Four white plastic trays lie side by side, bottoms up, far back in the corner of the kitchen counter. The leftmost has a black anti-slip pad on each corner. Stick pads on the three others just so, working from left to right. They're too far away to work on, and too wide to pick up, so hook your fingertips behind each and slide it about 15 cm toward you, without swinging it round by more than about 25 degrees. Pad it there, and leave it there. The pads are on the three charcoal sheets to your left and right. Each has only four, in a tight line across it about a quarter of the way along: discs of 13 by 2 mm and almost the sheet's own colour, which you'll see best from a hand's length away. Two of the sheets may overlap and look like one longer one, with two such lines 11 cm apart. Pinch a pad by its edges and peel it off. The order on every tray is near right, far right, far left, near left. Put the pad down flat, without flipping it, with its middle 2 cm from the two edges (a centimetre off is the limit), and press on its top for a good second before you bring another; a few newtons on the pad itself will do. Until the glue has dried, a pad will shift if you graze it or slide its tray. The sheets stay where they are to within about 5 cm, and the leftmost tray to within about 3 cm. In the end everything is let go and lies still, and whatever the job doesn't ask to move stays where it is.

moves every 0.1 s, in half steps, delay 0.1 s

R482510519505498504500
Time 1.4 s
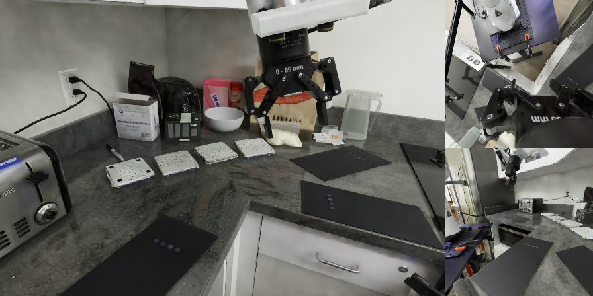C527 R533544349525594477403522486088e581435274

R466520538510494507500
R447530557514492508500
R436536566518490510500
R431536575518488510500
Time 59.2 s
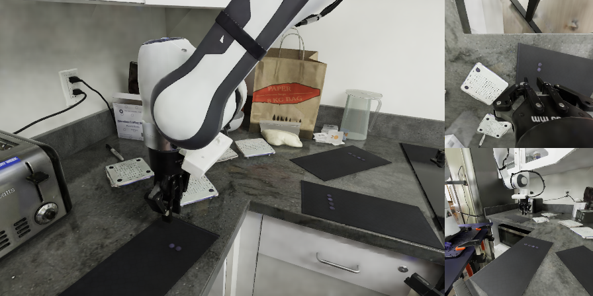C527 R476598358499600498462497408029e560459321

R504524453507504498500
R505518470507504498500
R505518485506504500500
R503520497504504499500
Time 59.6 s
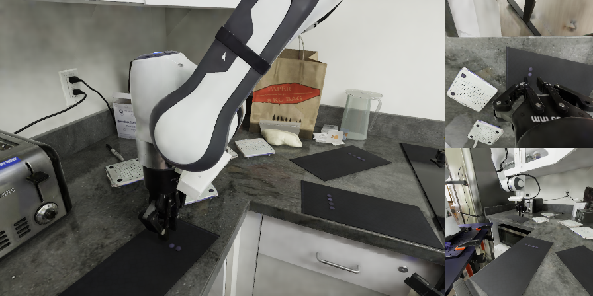C527 R475602351499600498462498408029e558460320

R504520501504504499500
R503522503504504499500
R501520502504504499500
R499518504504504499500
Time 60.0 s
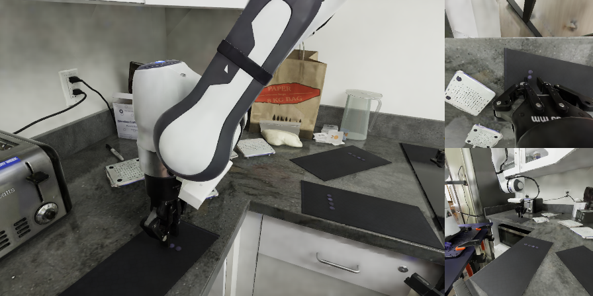C527 R476606350499600498461498408029e557461321

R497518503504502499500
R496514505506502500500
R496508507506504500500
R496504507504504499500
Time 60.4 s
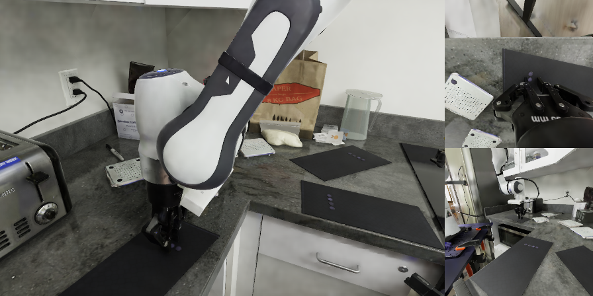C527 R476608350499600498462498408029e556462322

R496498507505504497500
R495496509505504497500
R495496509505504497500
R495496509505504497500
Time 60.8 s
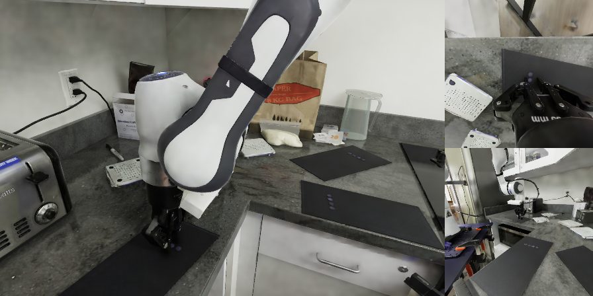C527 R476609350499600498461498408029e555462322

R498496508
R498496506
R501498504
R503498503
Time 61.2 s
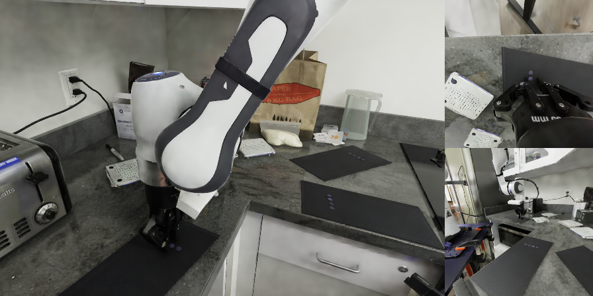C527 R475609351499600500460500408029e554462322

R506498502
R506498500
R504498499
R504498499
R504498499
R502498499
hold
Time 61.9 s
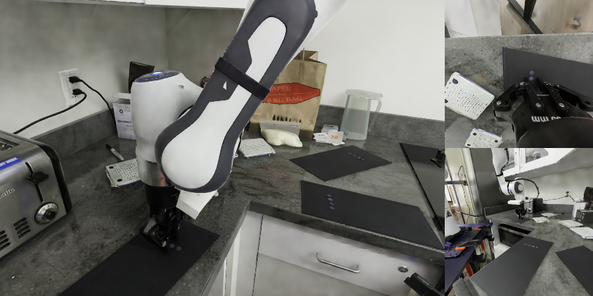C527 R476609351500600500460500409029e554463321

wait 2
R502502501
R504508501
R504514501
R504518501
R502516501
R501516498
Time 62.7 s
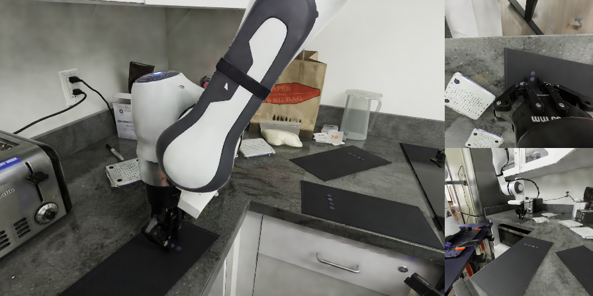C527 R476609352501600501460501408029e554462321

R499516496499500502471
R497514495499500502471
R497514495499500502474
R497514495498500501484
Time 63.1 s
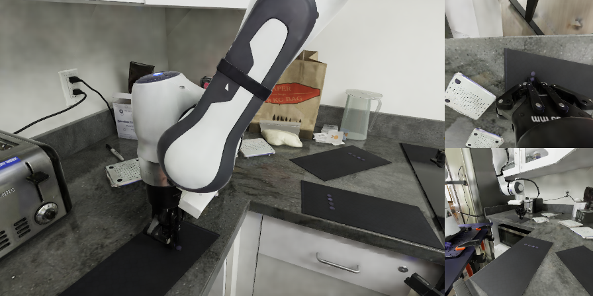C527 R477609352501600501460501408011e554463322

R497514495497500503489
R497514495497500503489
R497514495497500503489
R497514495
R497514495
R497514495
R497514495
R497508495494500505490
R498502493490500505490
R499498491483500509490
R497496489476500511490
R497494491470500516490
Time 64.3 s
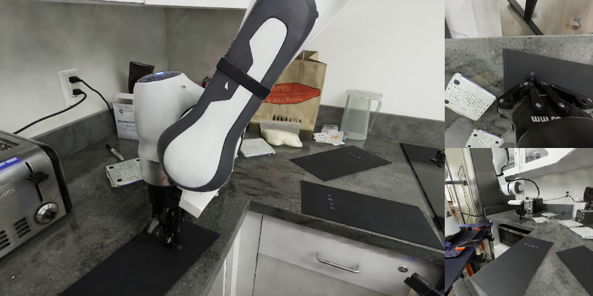C527 R477609352499600498460497408011e556463323

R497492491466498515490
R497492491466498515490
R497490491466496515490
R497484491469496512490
